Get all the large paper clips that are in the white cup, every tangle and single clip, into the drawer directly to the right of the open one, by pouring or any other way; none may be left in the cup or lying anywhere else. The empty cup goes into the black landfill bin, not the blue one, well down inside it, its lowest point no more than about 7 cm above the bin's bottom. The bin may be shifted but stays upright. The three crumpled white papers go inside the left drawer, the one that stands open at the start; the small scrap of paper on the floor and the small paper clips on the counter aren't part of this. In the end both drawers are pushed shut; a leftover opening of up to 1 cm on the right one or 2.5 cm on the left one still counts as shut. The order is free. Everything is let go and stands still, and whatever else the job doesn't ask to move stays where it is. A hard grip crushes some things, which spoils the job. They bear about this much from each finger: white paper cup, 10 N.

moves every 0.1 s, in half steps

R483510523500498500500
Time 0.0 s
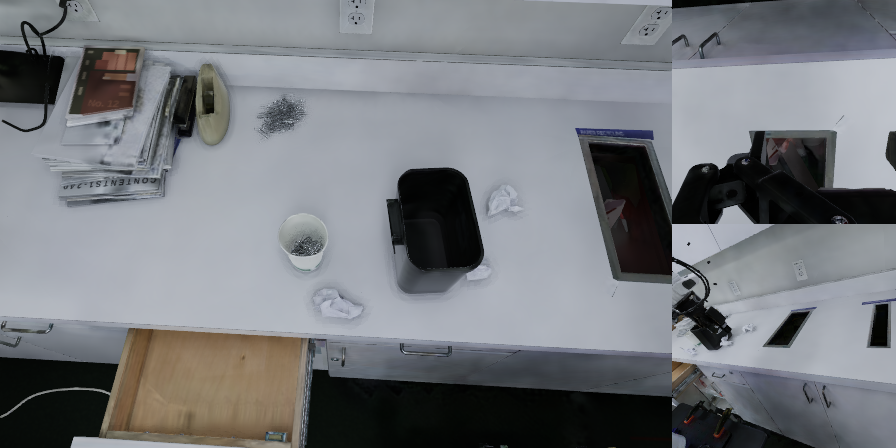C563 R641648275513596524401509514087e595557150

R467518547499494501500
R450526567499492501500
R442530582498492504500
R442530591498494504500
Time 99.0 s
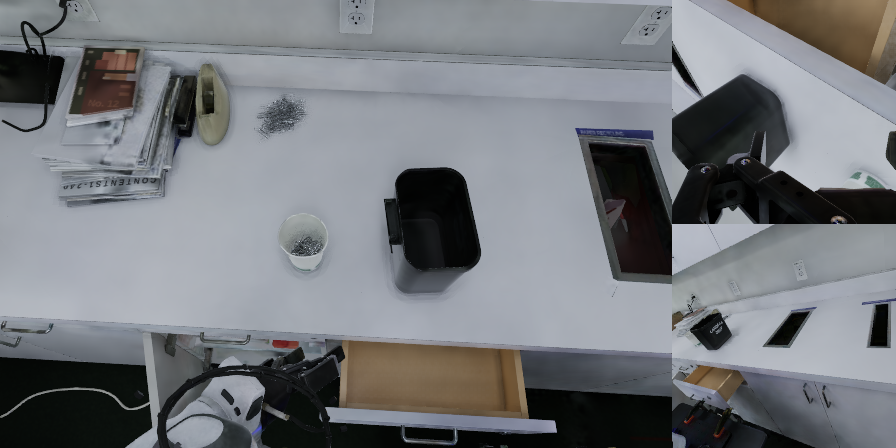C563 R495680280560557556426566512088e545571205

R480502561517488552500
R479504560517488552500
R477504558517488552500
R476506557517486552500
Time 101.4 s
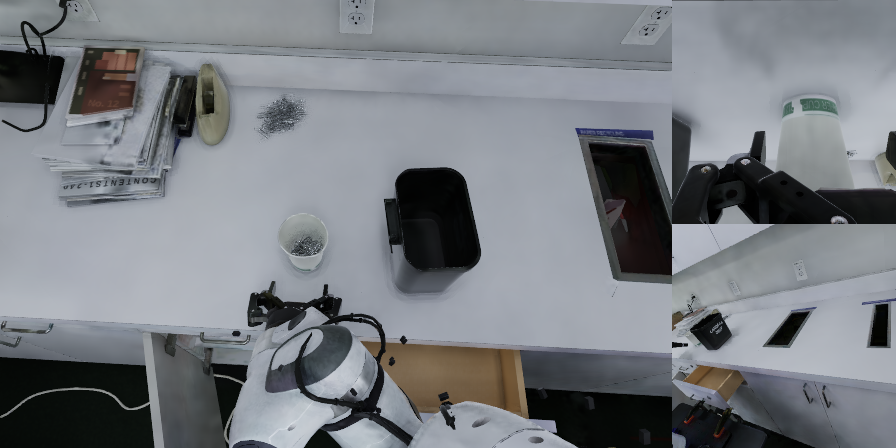C563 R484684308505564576400500506088e554566212

hold
hold
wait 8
R499504517
R500510535
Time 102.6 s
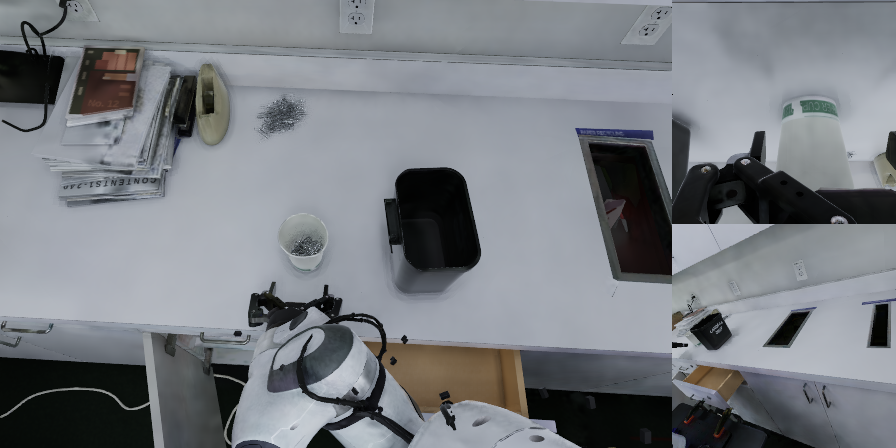C563 R484685309504564576400500506088e554566212

R499516552
R496524564
R493526566
R490526563
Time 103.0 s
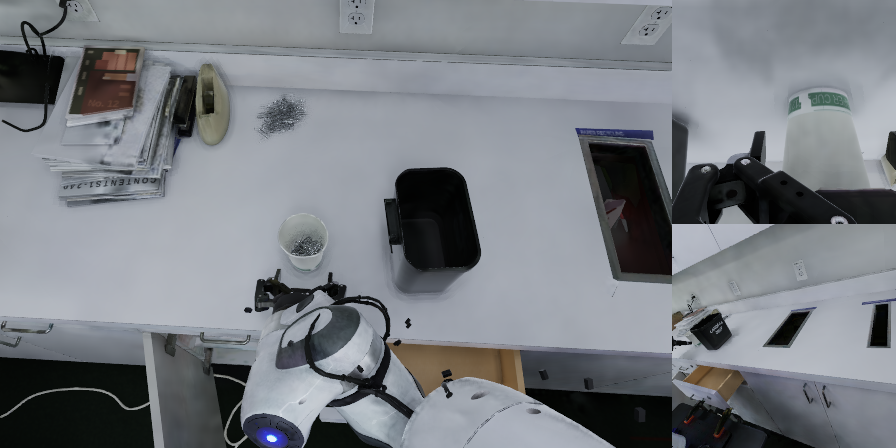C563 R486686315505564576400499507088e553568215

R486522556
R485516549
R485512540
R487510536
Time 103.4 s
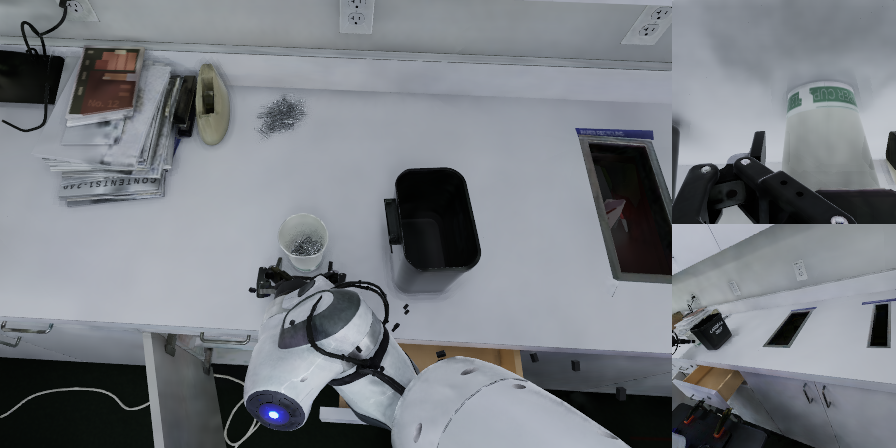C563 R486687320505564576400498508088e552570217

R487510533499496496500
R490510534499496496500
R490510534499496496500
R491512532499496496500
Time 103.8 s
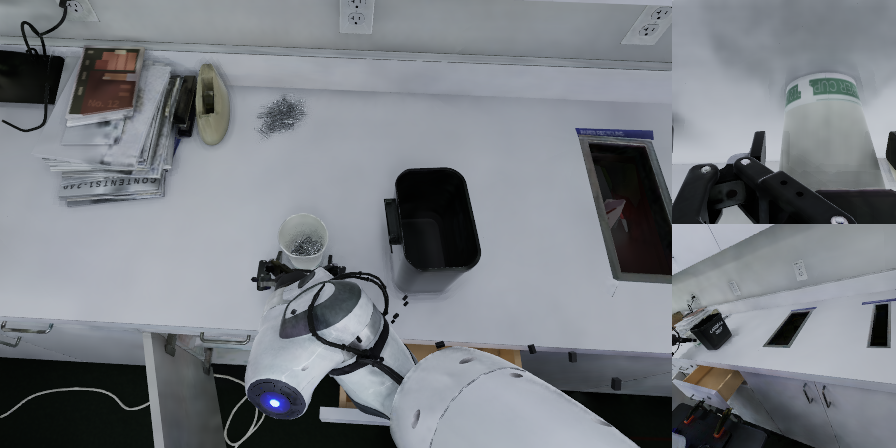C563 R486687324504564577400498507088e551571219

R492506529499496496500
R490500528499496496500
R490492522
R491486519
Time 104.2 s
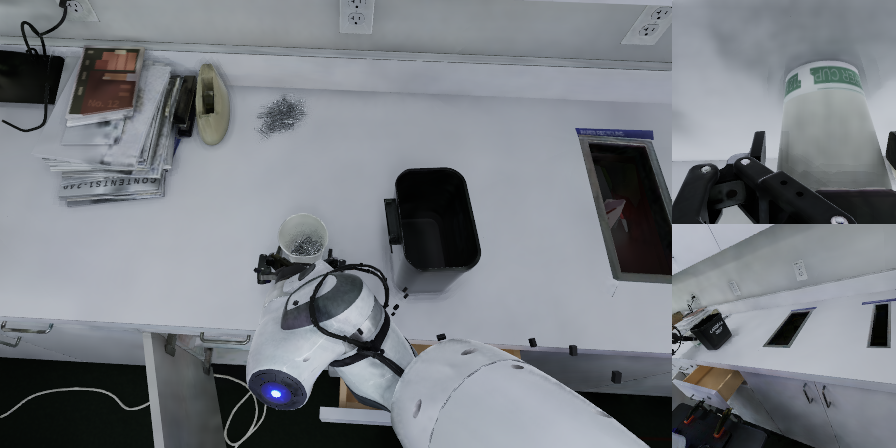C563 R486686327504564577400498507088e552572220

R492486518
R495484518
R497490514
R498494510
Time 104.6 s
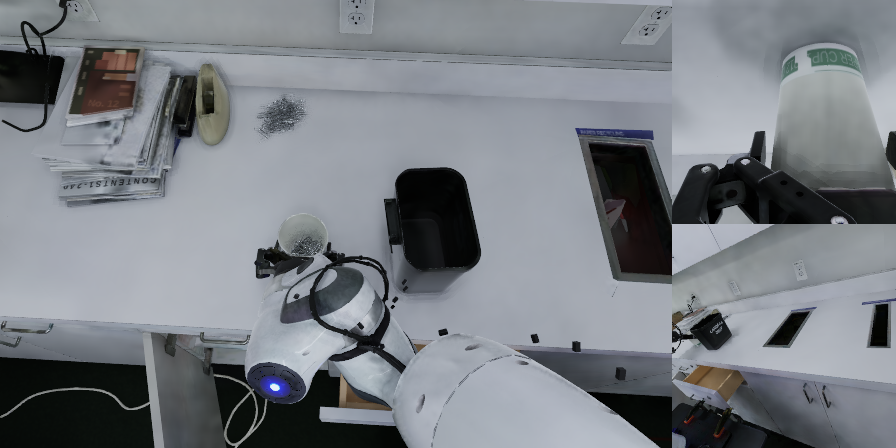C563 R485684328504563578400499506088e552572220

R497498506494500497494
R497500503494500497494
R497500503496500496495
R497500503
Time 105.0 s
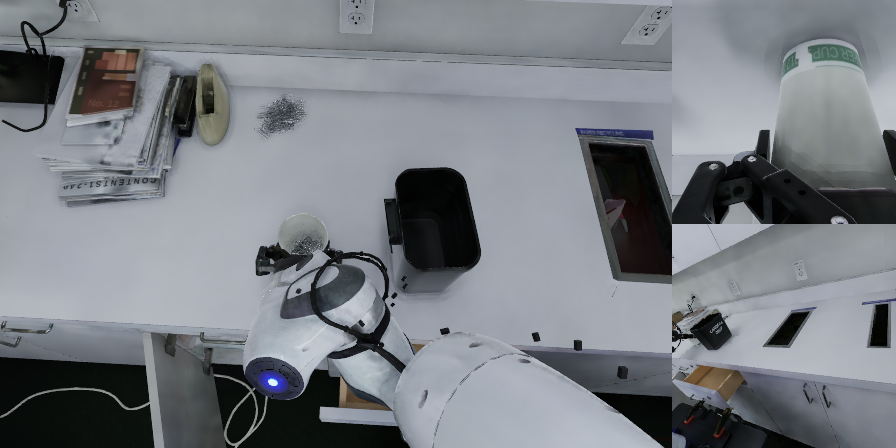C563 R485683329504564577400499506081e552572220

hold
hold
hold
hold
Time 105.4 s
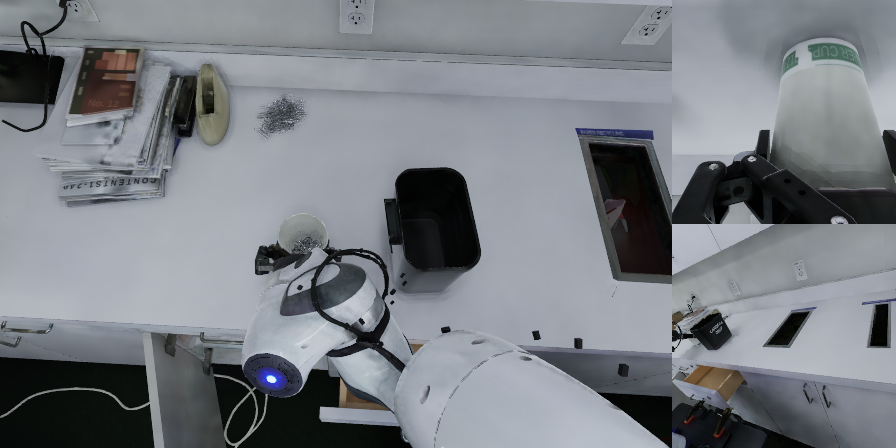C563 R485683329505565576400500506081e552572220

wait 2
R498494504
R500486508
R501464510
R502444509
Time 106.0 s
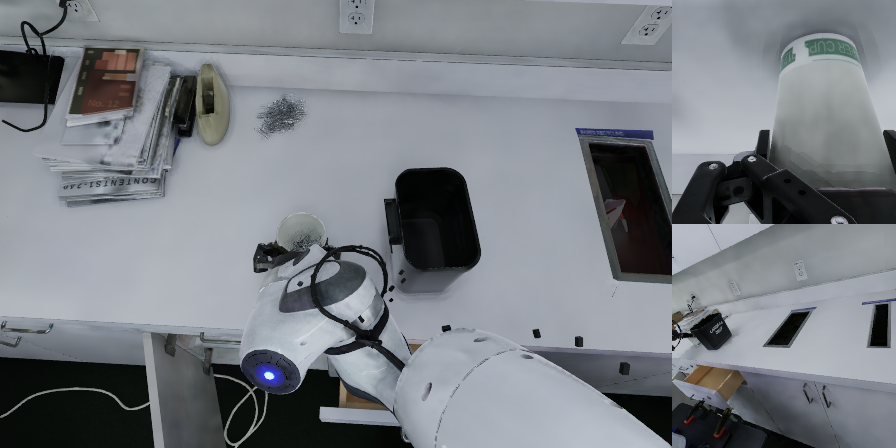C563 R484682330504565576400500506081e553571220

R504420504
R506402500
R509420498
R513446496
